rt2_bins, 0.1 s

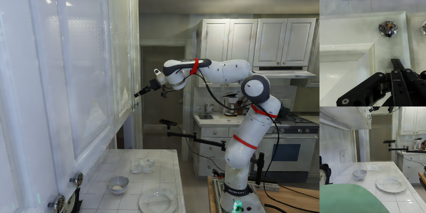R 589 -176 576, 86 13 -50, -14 99 2, 1. Camera 261 850 758, 17 -96 -23, -99 -17 0

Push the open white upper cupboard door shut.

0 128 128 128 128 128 128 249
